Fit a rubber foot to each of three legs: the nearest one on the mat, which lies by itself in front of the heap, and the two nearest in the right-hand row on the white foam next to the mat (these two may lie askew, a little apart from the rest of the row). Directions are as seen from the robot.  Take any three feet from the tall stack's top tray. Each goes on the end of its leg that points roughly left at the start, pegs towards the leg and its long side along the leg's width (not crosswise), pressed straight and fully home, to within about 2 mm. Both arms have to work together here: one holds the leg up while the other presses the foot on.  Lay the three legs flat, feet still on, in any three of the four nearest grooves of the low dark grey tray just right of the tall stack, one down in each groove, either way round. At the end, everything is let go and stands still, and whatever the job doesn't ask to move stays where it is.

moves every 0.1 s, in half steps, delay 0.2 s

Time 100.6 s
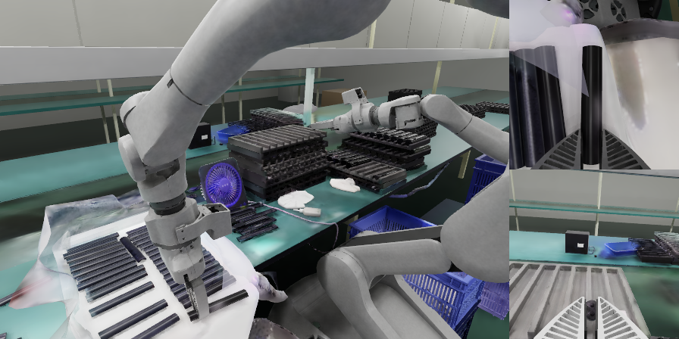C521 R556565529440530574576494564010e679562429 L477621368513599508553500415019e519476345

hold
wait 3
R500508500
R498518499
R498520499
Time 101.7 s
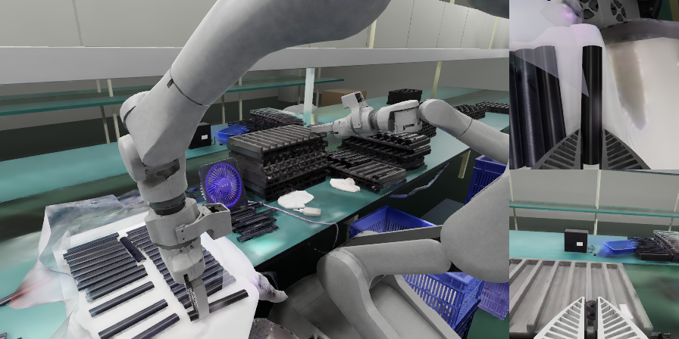C521 R556568529440529575577495564010e680562428 L477621368513599508553500415019e519476345

R498502499
hold
hold
hold
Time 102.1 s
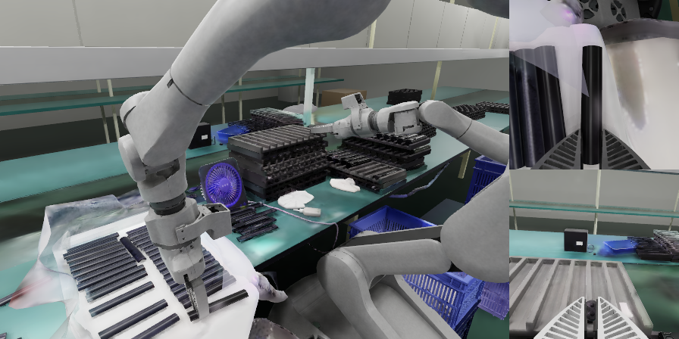C521 R556569529440529575577495564010e680562428 L477621368513599508553500415019e519476345

hold
R500500500500498500505
R500500500500498500505
hold
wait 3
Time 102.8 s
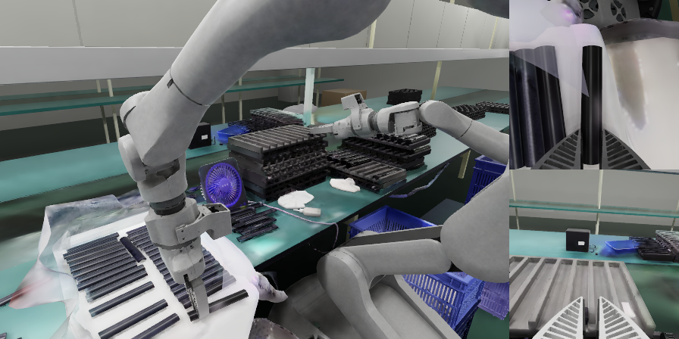C521 R555569528440529574576494564014e680562428 L477621368513599508553500415019e519476345

hold
hold
hold
hold
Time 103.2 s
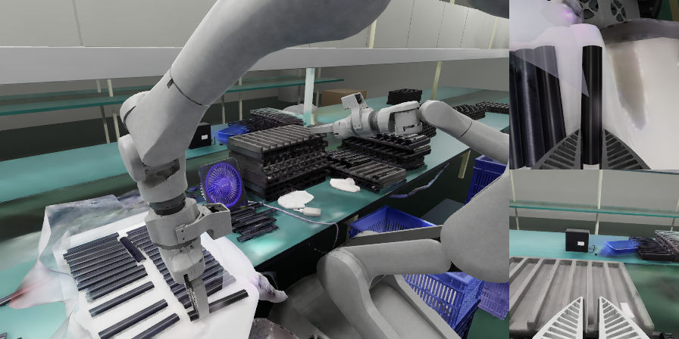C521 R556569529440529574576495564014e680562429 L477621368513599508553500415019e519476345

R501488498
R501474498
R499472498500486494500
R496474499501470487500
R496482501502458483507
R494490502503450481507
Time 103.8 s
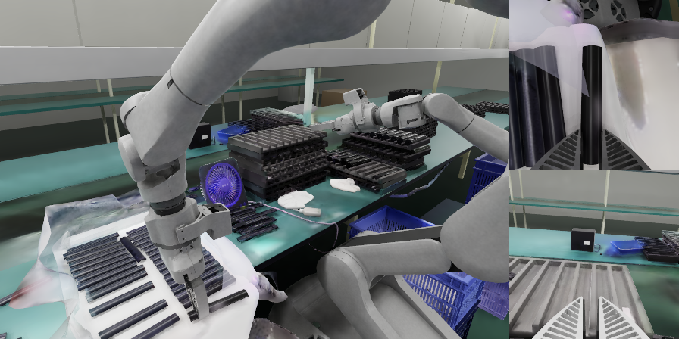C521 R556566528435532569571493570014e682561433 L477621368513599508553500415019e519476345

R495496503505448478508
R496498507505448478505
R499500513505450478506
R501496518505452478505
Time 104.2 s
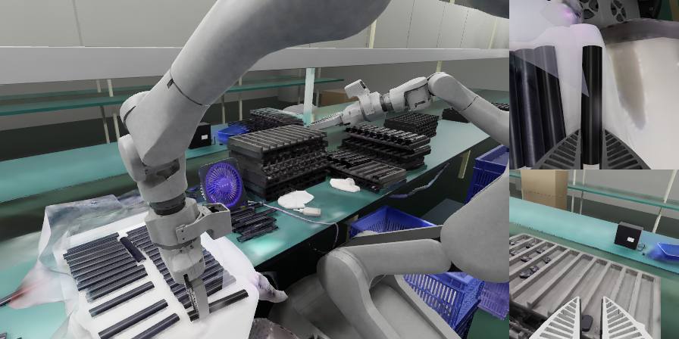C521 R553565525419542542540487591022e690557455 L477621368513599508553500415019e519476345

R497490521505452480506
R495490522504454482500
R496484526504456484506
R495480528506456484500
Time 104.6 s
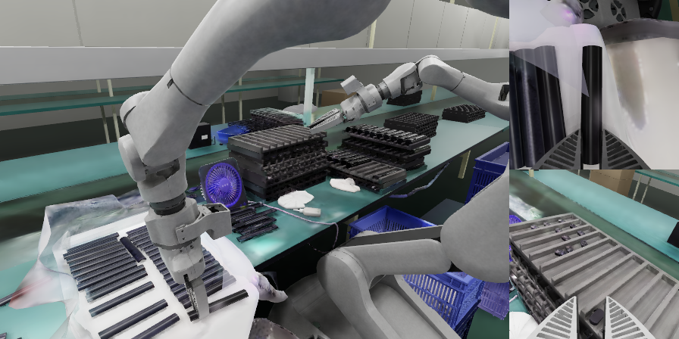C521 R553568523417555510502484599028e694543479 L477621368513599508553500415019e519476345

R491478529506456484506
R487472528505456486500
R484470525505460488505
R483472521504464491500
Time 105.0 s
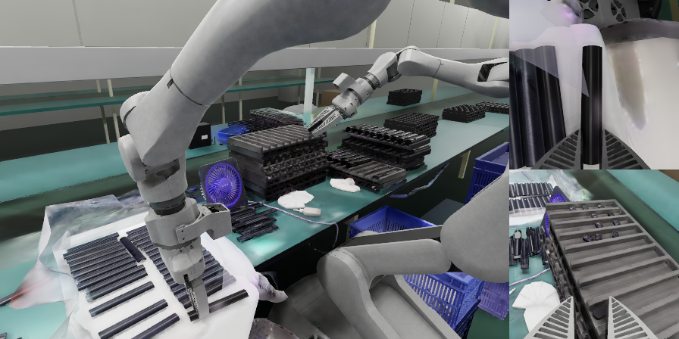C521 R553570523427566483467487593035e687529494 L477621368513599508553500415019e519476345

R485482514503476495500
R485490512504488499500
R493500504
R497500503e503488505
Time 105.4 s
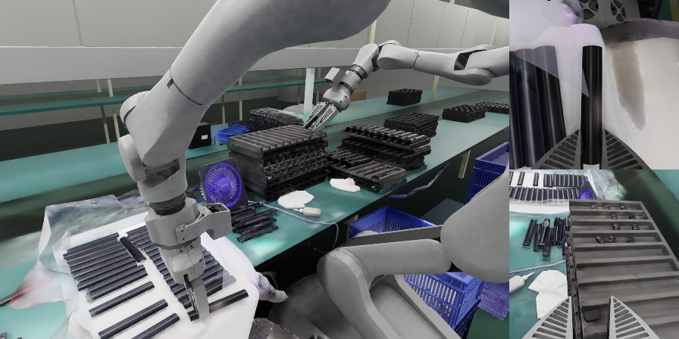C521 R552568525436571469447489584038e673522500 L477621368513599508553500415019e519476345

Re506490507
R499494511
R498496507
R497496505
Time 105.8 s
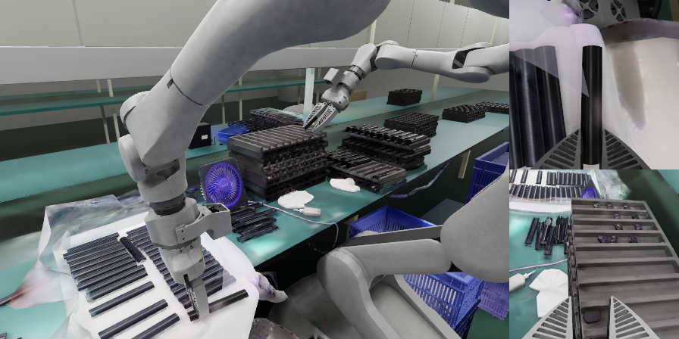C521 R551568525437571468445489583038e672520501 L477621368513599508553500415019e519476345

R497496505
hold
hold
hold
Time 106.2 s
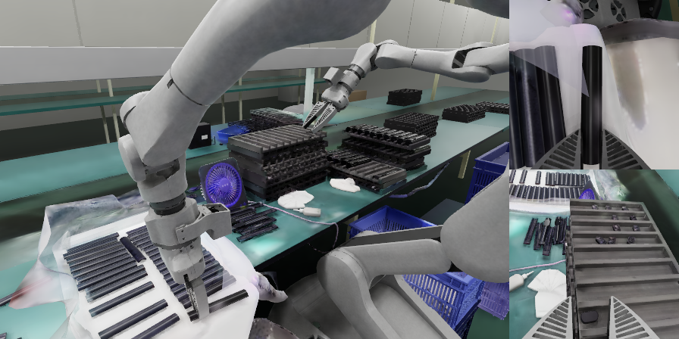C521 R551568525437571468446489583038e672520501 L477621368513599508553500415019e519476345

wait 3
Re516478512
Re529454523
R502486514e530436529
R501486512e528430528
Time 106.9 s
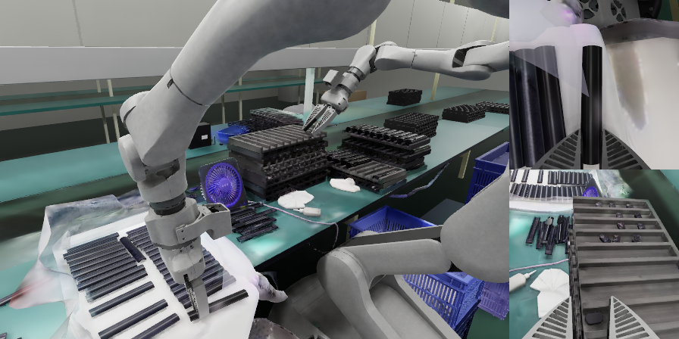C521 R551570524438571467445490583038e673518502 L477621368513599508553500415019e519476345

R496478518501504504500e526420528
R490466525502506508500e522410527
R491462529502506508500e519404524
R494472524500506506500e516402521
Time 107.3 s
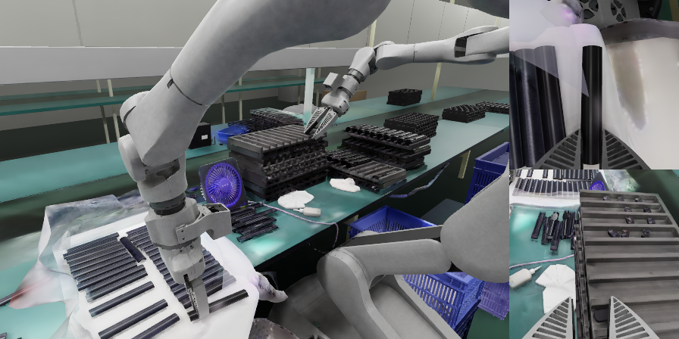C521 R552572522440573466443490582038e676508506 L477621368513599508553500415019e519476345

R497472528500508506500
R498472532500510506500e516432512
R503484526497510505500e515440510
R498476530498510507500
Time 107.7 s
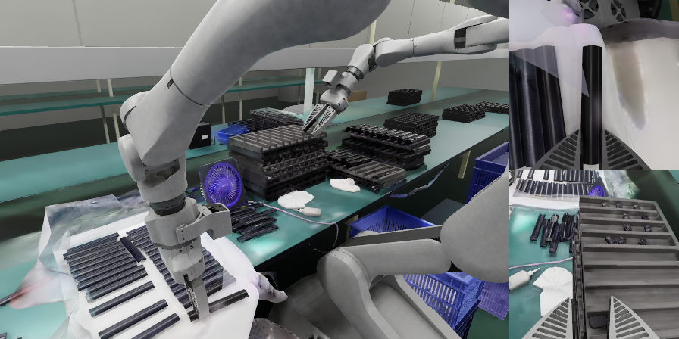C521 R551570522440573466442489580038e677501508 L477621368513599508553500415019e519476345

R497470536500512506500
R502482532497512505500
R506488530497512505500
R509496518497508503500
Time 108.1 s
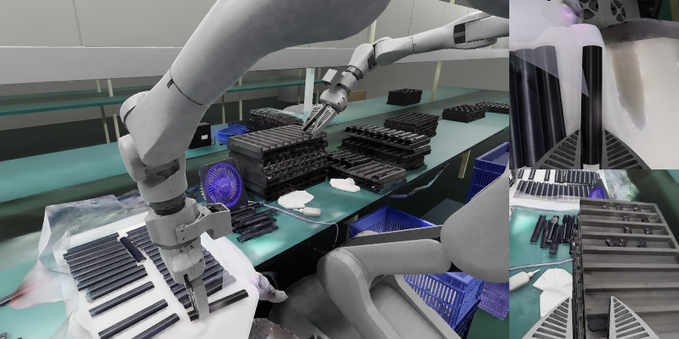C521 R550569523439572467442488580038e677497509 L477621368513599508553500415019e519476345

R512508507498506499500
R509510502
R506508500
R506508500
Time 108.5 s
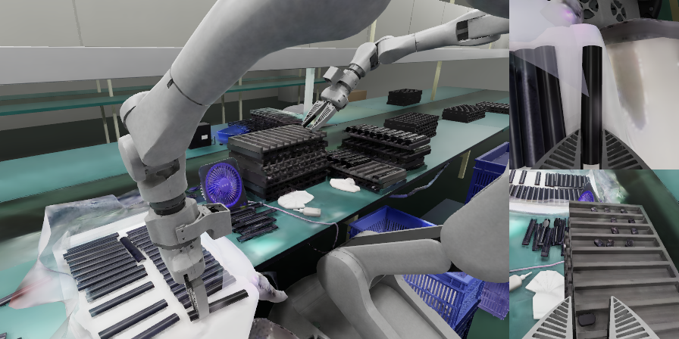C521 R550567526436570469445487583038e679494509 L477621368513599508553500415019e519476345

R504506501
R502504499
hold
hold
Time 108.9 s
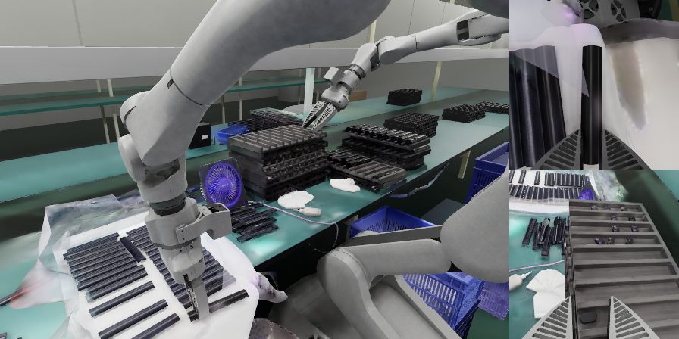C521 R551567526436571469446488583038e679494509 L477621368513599508553500415019e519476345

hold
R500502500498496501500
R500504500496494501500
R499506498495490503493
R499506496493488504493
R499506496493490504494
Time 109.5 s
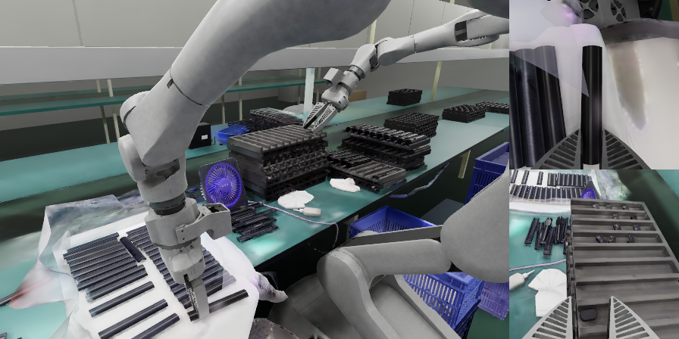C521 R551568526437570466444489582036e677495509 L477621368513599508553500415019e519476345

R499506496495492503500
R499508498
R498512499
R499512496
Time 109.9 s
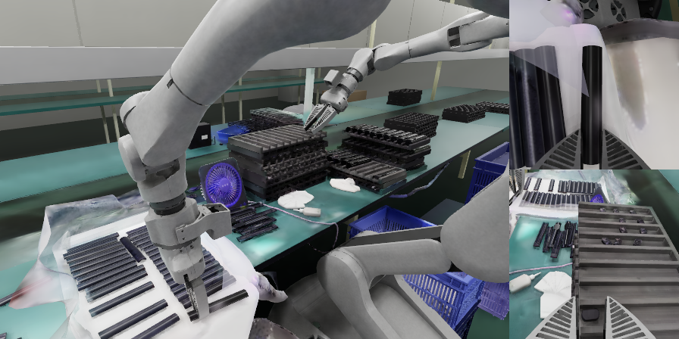C521 R552569526438567460440491579029e673498509 L477621368513599508553500415019e519476345

R499510496
R499508498
R498508501
R500506500
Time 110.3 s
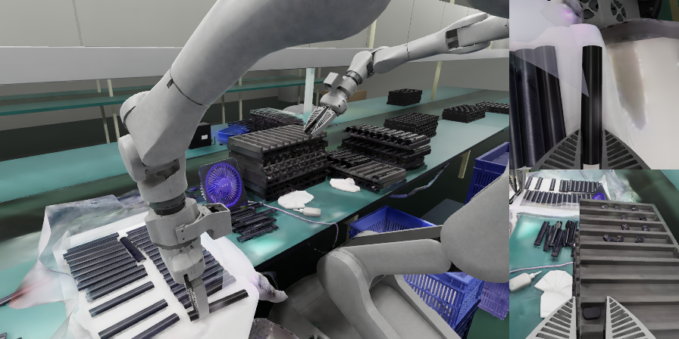C521 R551571525438567459439491579029e672500508 L477621368513599508553500415019e519476345

R500504500
hold
R500504500
hold
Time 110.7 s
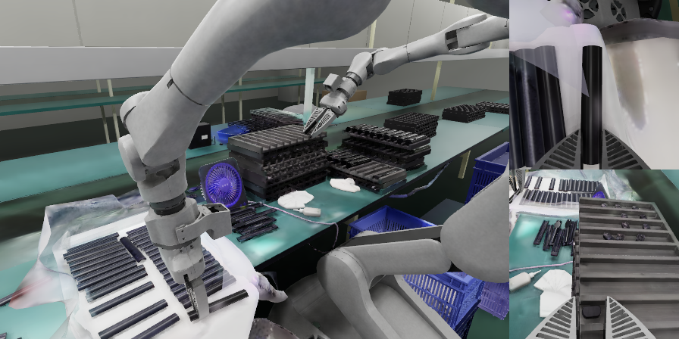C521 R551572525438567460439491579029e672500508 L477621368513599508553500415019e519476345

hold
hold
hold
hold
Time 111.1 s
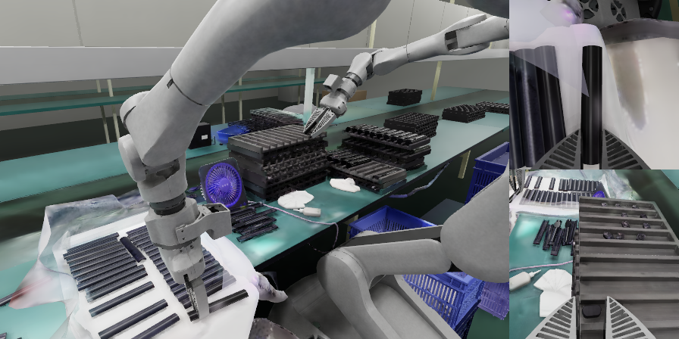C521 R551573525438567459439491579029e671501508 L477621368513599508553500415019e519476345

hold
R499498498
hold
R499498498500500500484
R500498500500500500484
R501498502500502500493
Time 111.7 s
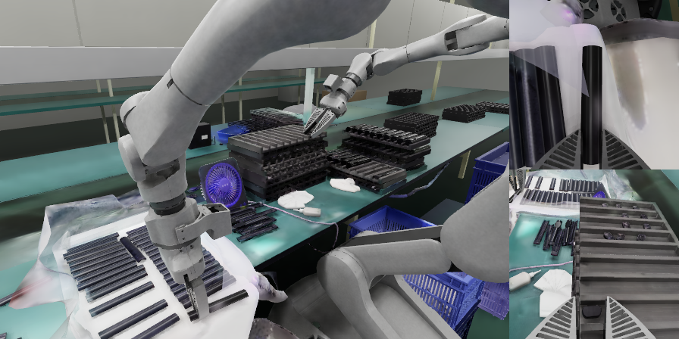C521 R551573525438567459439491579024e671501508 L477621368513599508553500415019e519476345

R501498502500502500495
R501498502500500500495
R499498502500500500495
R498498501500500500505
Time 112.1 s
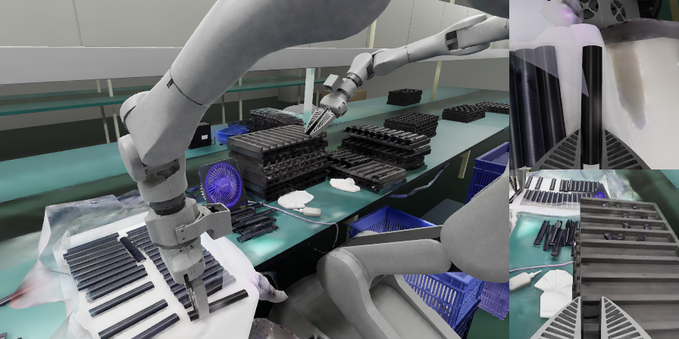C521 R551573525438567459439491579018e672501508 L477621368513599508553500415019e519476345

hold
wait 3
R500488500
R502474499
R502466501
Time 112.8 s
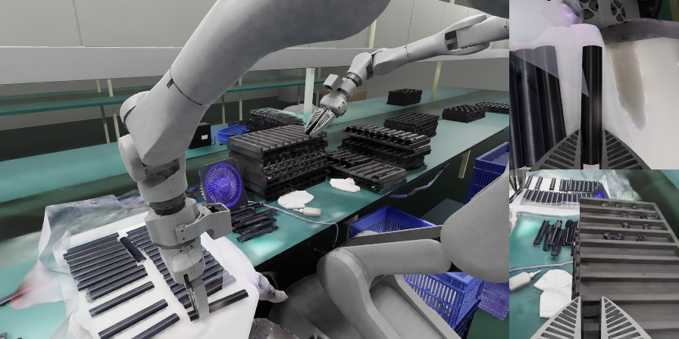C521 R551572525438567459439491579018e672500508 L477621368513599508553500415019e519476345

R503466503
R501480502
R501492502
hold
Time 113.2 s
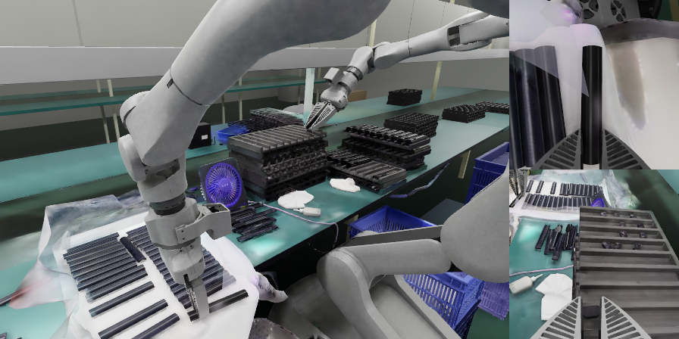C521 R552567525438567459439491579018e673498509 L477621368513599508553500415019e519476345

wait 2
R500488500496504501500 L500486500
R500478500491506504500 L500474500
R500456500480510510500 L503440512501496498500
R502444499473516513500 L504412524505494495500
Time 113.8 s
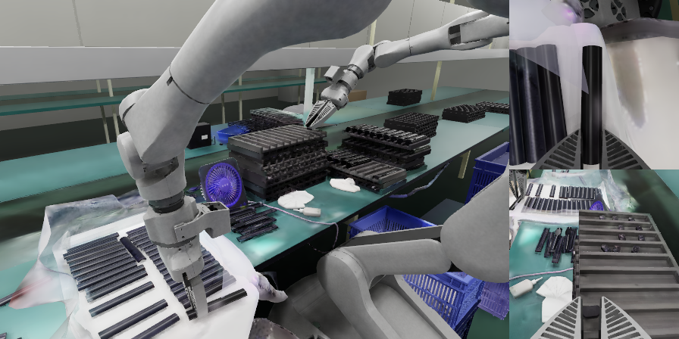C521 R551564525437565459440492580018e674497509 L476620368512599507553500415019e519475343

R502450501465520516500 L504400569517480485500
R501458496459522517500 L508404601523468477500
R499478490457522518500 L506410600522464473500
R496488486457524518500 L511418596521464470500
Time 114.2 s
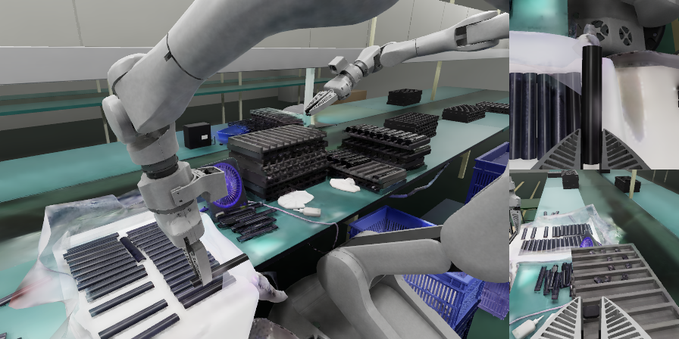C521 R550551525425548454450503586018e679499508 L478603377520597516562501421019e522471338

R496494485455522518500 L511422596521464470500
R495492483456522520500 L513424596519464470500
R493496483458524520500 L514422598521462470500
R493494481457522518500 L515418604523462469500
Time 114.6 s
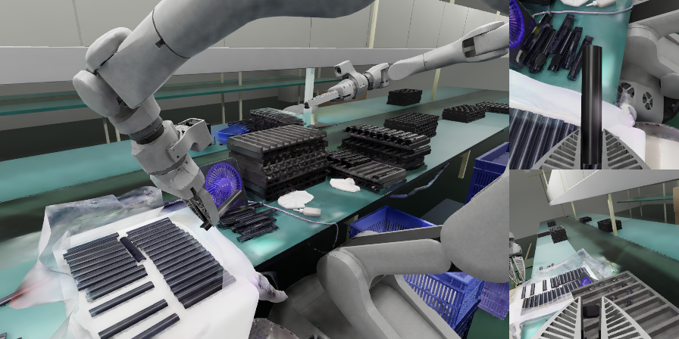C521 R548545523413522457462525589018e686506506 L480585400532586540580498441019e520469342

R493494483455522518500 L520418608524464467500e504484499
R493492483456522520500 L525420611524464467500e503486497
R493496481456522520500 L527424619525468469500
R493494481456524520500 L533424626528468466500
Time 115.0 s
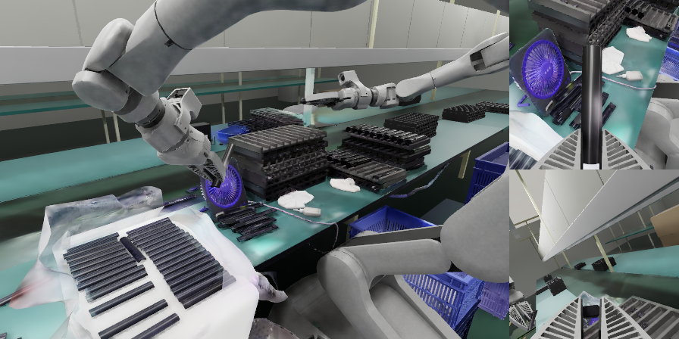C521 R545541521406500467470545584018e693513502 L482570418536572560591487461019e521467341

R492498479456524520500 L544446621525470462500
R490500478456522520500 L554458618525472460500
R488504476456522520500 L562470618527474460500
R485508475456522520500 L568480616527476462500
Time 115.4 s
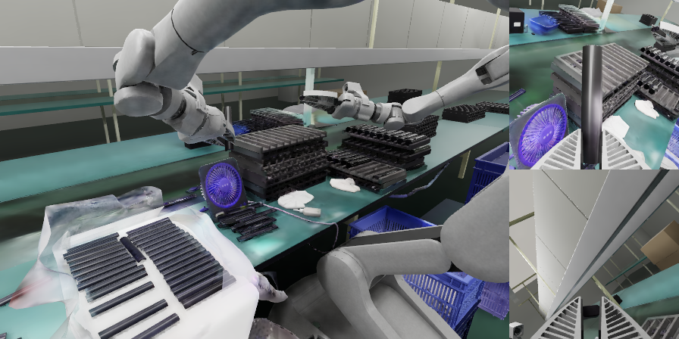C521 R543537519403478487475565571018e697521497 L487555443533550580593470480019e522466340

R485516475456524520500 L572484617525478462500
R483520474456524520500 L575484619525480462500
R480524472454522521500 L575486621527478462500
R480526470454522521500 L577490618527478460500
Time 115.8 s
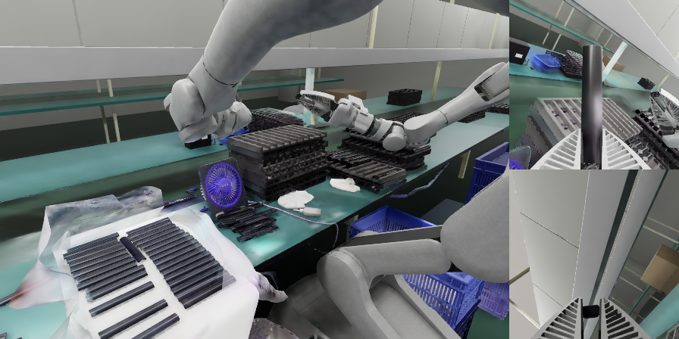C521 R540537516409462515474582550018e694534488 L497546471524521595584446491019e520472344

R481528468454522521500 L579492618525480460500
R481528468456522520500 L581494619525480460500
R480530470456522520500 L579496609523482463500e499582589
R480530472456522520500 L576504598520484468500e509590582
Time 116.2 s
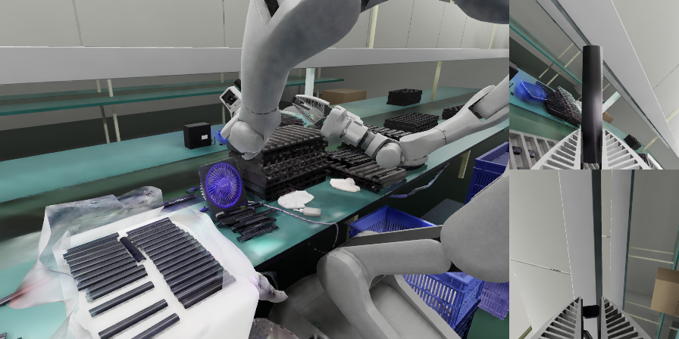C521 R536540513420458542467590527018e683548475 L507539496508495600568428491019e516480358

R482528472459520517500 L556520564512488474500
R485528473464518514500 L546520540506494482500
R489522480473512509500 L525506518504498493500
R492516486483508507500 L516502506
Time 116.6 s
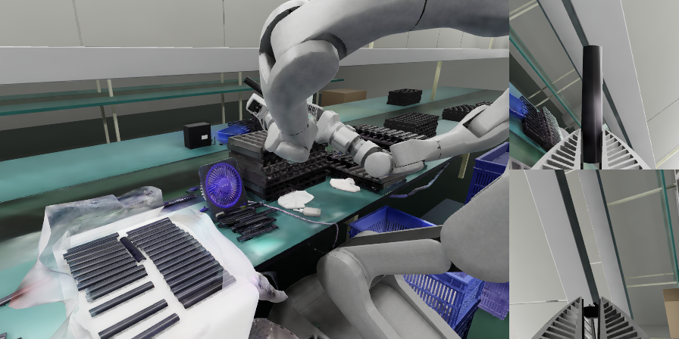C521 R532543509433463565457590507015e670557457 L517537514494482598555417488019e517493373

R498510494492506502500 L506502500
R501510496
R504510501
R504510501
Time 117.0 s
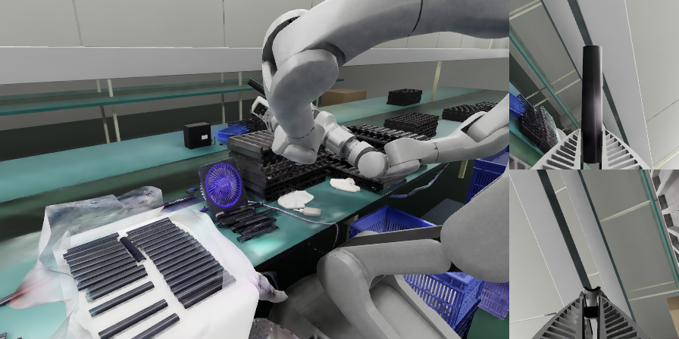C521 R531545507438467571453588500015e664558448 L520538515494481598553416487019e518495375

R502508501
R502506501
hold
hold
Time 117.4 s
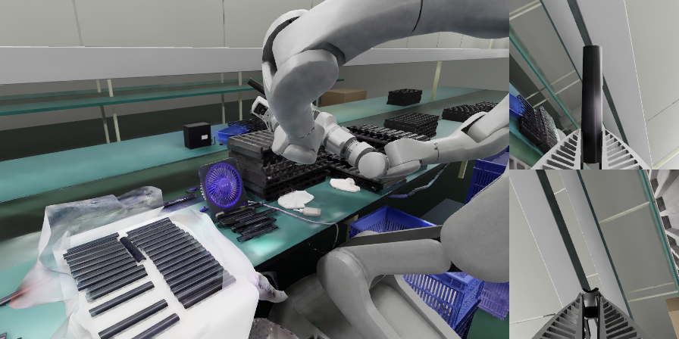C521 R531545507439467572453588500015e664558448 L520538515494481598553416487019e518495375

hold
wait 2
R501498510498498499500
R499498521497498495500
R499492529496498493500
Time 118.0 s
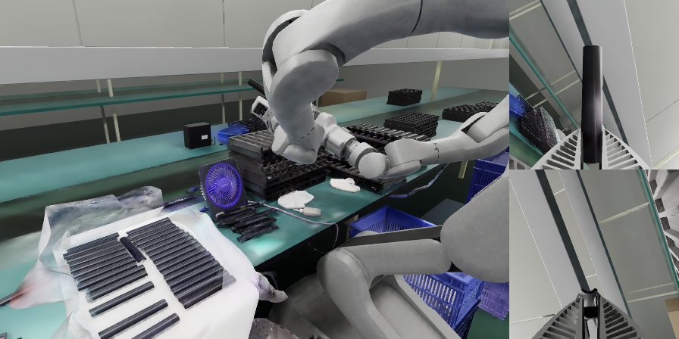C521 R531546507438468572454589500015e664558448 L520538515494480598553416487019e518495376

R499488533496496493500
R499486533497496495500
R499486533497498497500
R496486526
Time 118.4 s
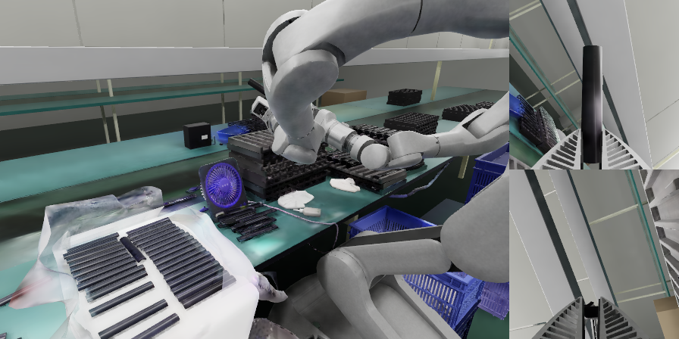C521 R531547512436473572458591496015e667558453 L520538515494480598553416487019e518495376

R494488516
R495492505
R496494501
R496496499
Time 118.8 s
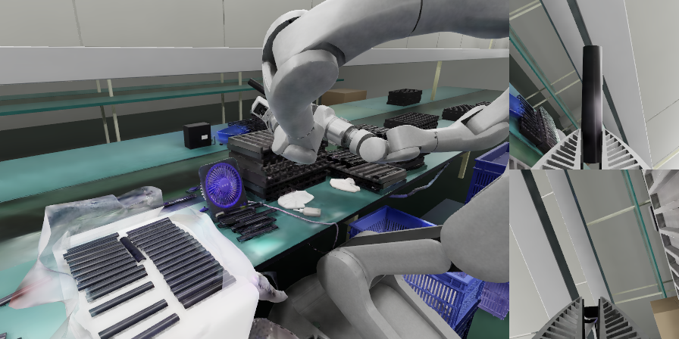C521 R531545517435476572460591495015e667557457 L520538515494480598553416487019e518495376

R496496499
R496494499
R496496499
hold
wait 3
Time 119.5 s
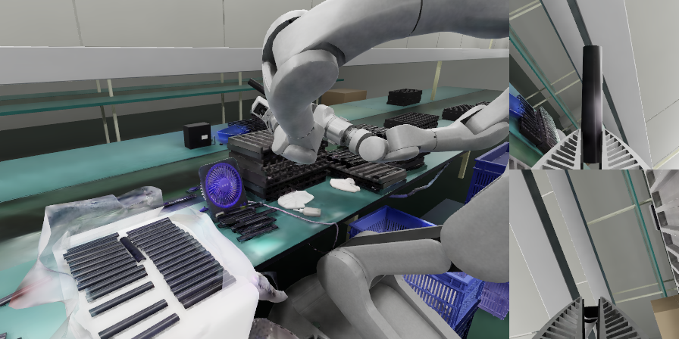C521 R530545517435475572460591494015e667556457 L520538515494480598553416487018e518495376

R498498501
hold
R496498501
R496496499
R494494500
R494494500
R494496502
R494496502
R492496500
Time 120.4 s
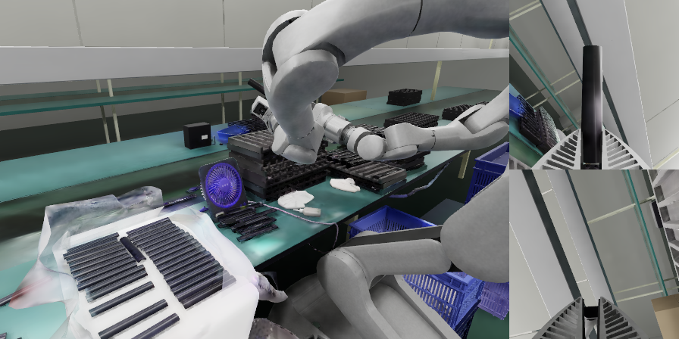C521 R529544517434475571459591494015e666556457 L520538515494480598553416487018e518495376

R492494500
R494496502
R496496501 L504502499
L506502500
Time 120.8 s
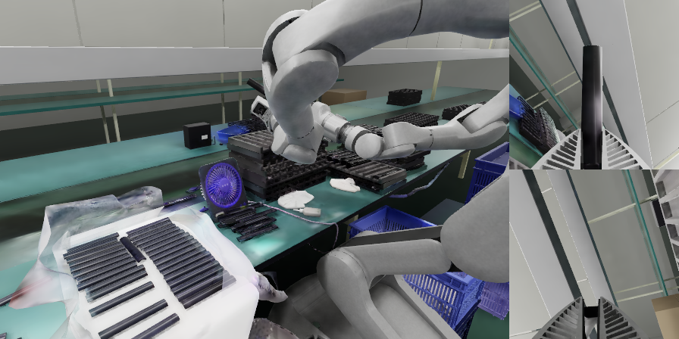C521 R527543517435475571459591494015e664556457 L519538515493480598553416487018e518495376

Re500502492 L506502500
Re500504492 L506502500
L508504500
L508504500
